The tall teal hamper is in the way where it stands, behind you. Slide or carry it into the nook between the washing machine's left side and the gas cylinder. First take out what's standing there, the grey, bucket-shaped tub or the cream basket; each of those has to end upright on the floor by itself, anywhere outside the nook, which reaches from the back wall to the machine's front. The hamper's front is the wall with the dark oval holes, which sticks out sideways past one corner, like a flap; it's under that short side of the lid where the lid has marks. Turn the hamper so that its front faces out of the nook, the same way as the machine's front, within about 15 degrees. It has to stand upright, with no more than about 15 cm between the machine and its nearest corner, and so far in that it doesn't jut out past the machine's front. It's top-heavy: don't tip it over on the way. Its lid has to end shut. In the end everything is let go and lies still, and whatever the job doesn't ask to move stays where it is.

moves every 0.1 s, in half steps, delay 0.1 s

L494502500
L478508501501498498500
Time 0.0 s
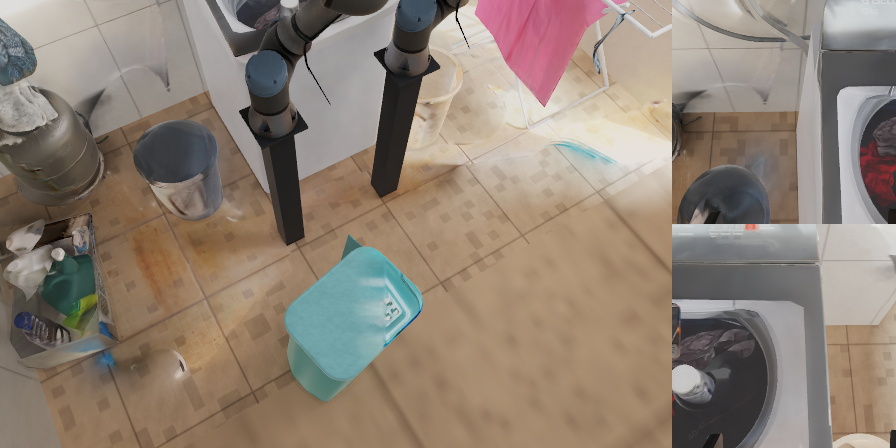C563 R535739659478589541586498550087 L401734582476587543587500550087

L452518501499494497500
L418534500498490495500
L383552499499484493500
L349572493498478490500
L318594489496474488500
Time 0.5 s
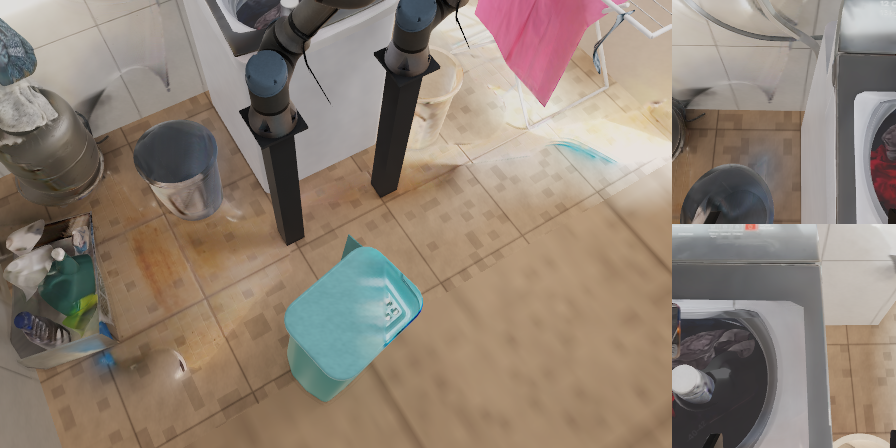C563 R535739659478589541586498550087 L392738582476588542585499553087

L293620481497470486500
L274648470496466483500
L323624473497474486500
L314646463497470486500
L308674452498468484500
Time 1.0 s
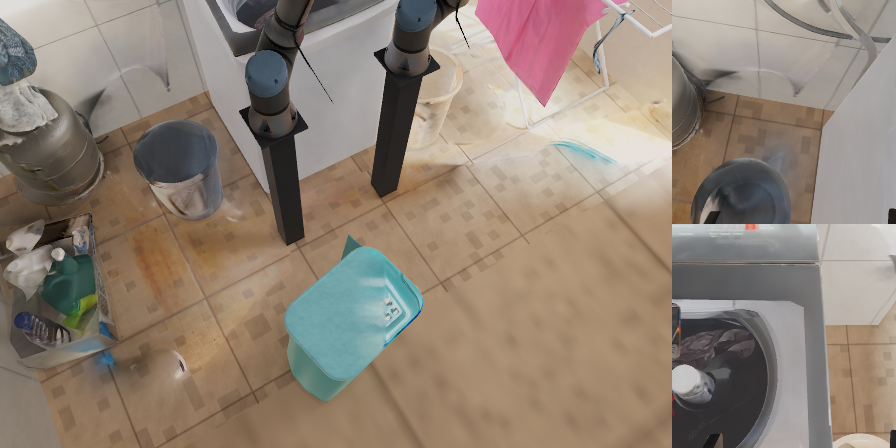C563 R535739659478589541586498550087 L363755580476590537576494565087

L348644458497474486500
L335680444498468484500
L328714428496464483500
L364678441497470486500
L359718423498466484500
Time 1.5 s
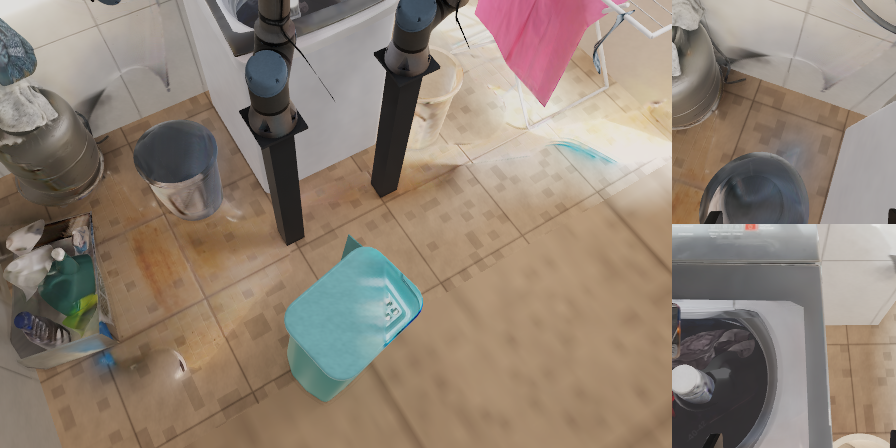C563 R535739659478589541586498550087 L337780572478592532564489576087

L401664441498476488500
L394708423497470486500
L396752407496464483500
L419712420497470486500
L425754405498466484500
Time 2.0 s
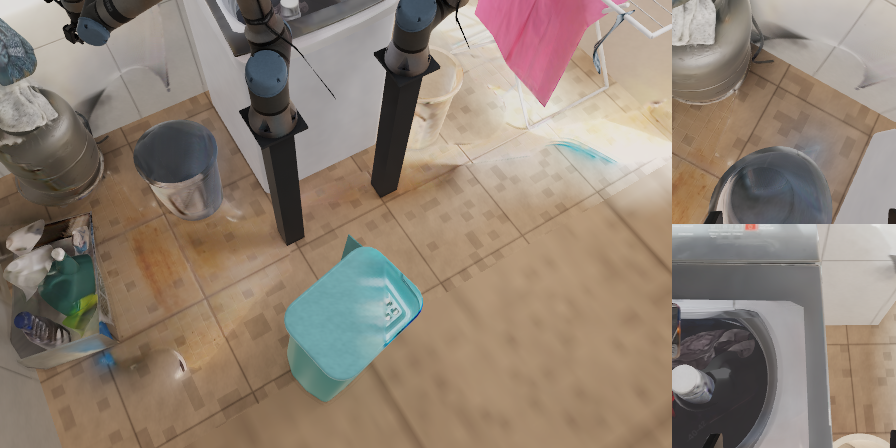C563 R535739659478589541586498550087 L319810561480594527550486585087

L452690428498474488500
L461732412497468486500
L477770399496464483500
L487724417497470486500
L505756406498466484500
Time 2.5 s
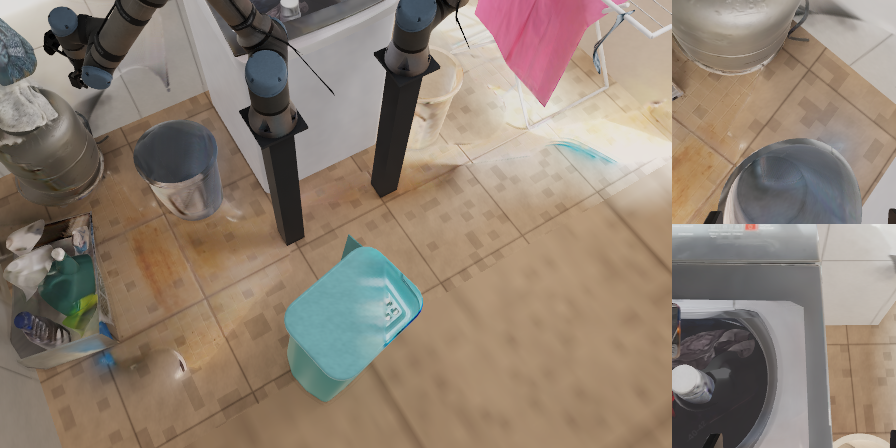C563 R535739659478589541586498550087 L310849547484596522533484593087

L512690431498474488500
L529722421497470486500
L553748414497466486500
L549704430498472488500
L570724425497468486500
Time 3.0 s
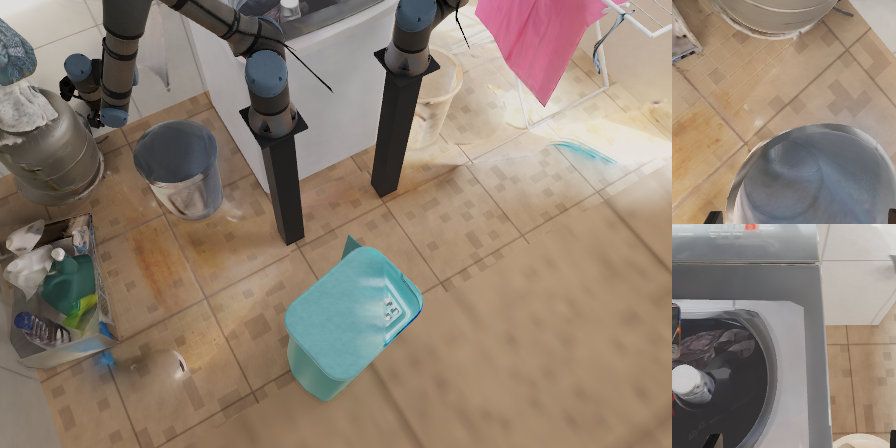C563 R535739659478589541586498550087 L313879536487597519518483597087

L593732428497466486500
L580684445498472488500
L599694444499470487500
L615692448499470487500
L631696451497468486500
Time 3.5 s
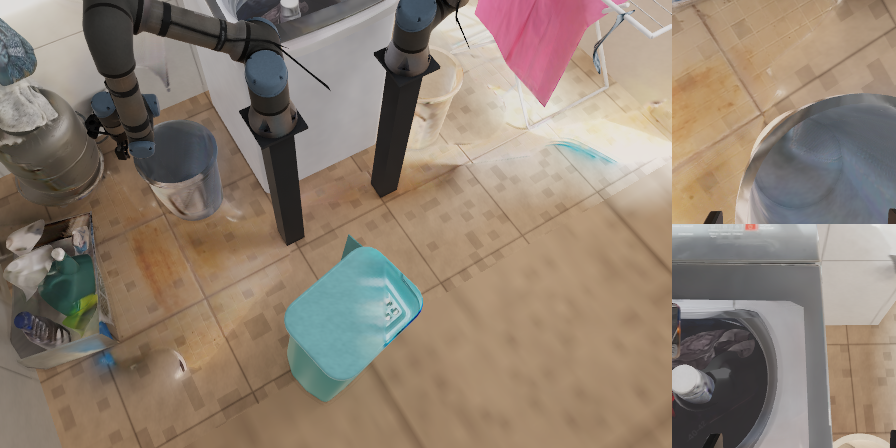C563 R535739659478589541586498550087 L324910526490598516502484599087

L641690457497468486500
L643674465497470486500
L635650474498474488500
L621622481498478490500
L600594488499482491500
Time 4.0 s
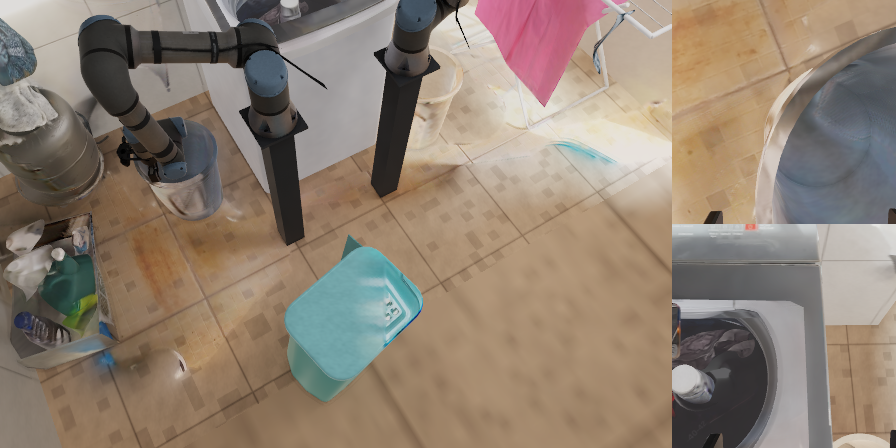C563 R535739659478589541586498550087 L344937520495599514485485598087

L575566492499486493500
L549542497500490496500
L529524499499494497500
L515512500
L509506499
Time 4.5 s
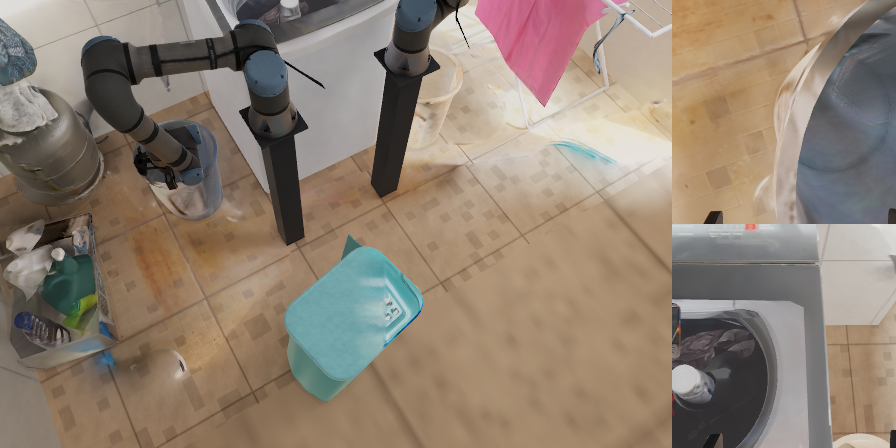C563 R535739659478589541586498550087 L354947519497599513478486597087

L504504500
hold
hold
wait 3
L500510500500500500485
L500522500500500500485
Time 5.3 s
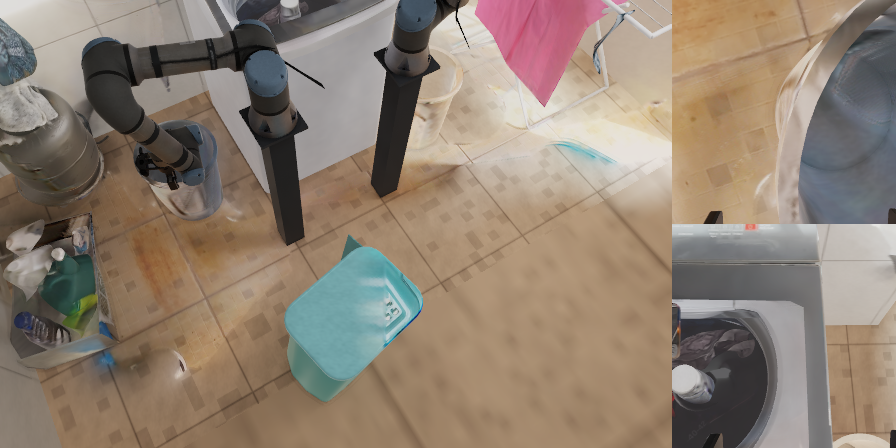C563 R535739659478589541586498550087 L355948519497599513478487597087

L500534500500500500485
L500542500
L500546500502500501494
L500548500
L500550500
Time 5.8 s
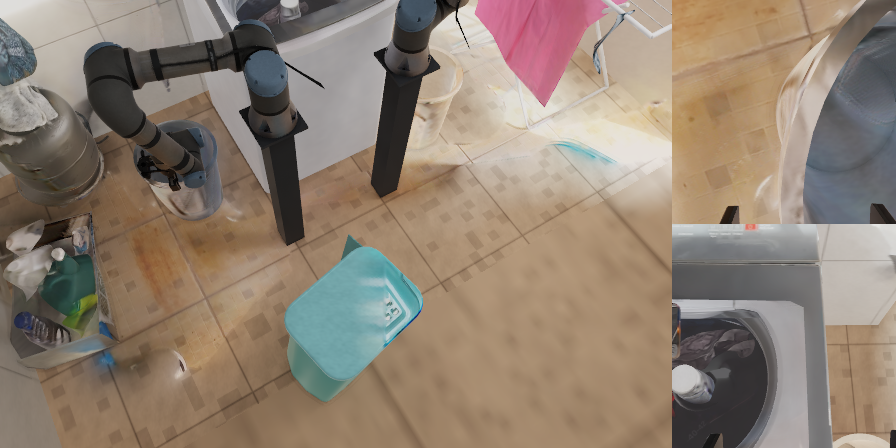C563 R535739659478589541586498550087 L356953519497599513477487596072

L500544500
L500544500500502500484
L500544500500502500484
L500546500500502500484
L500548500
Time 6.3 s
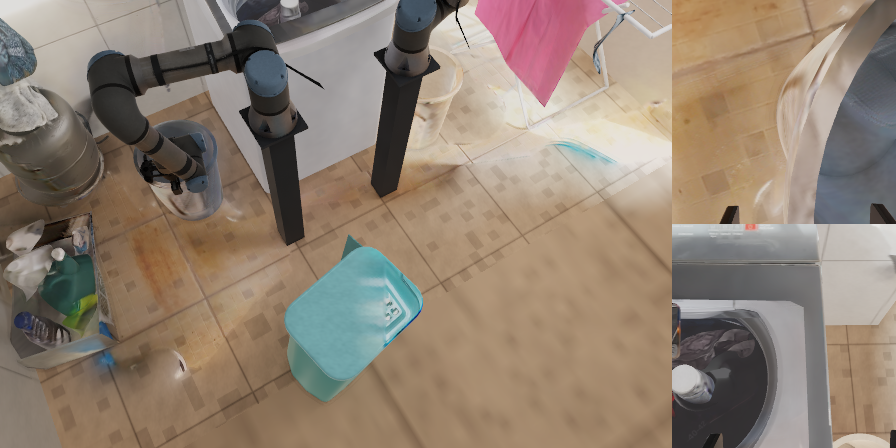C563 R535739659478589541586498550087 L356959519497599514478486596068

L500548500500500500494
L500550500
L500550500
L500544500
L500532500500500500460
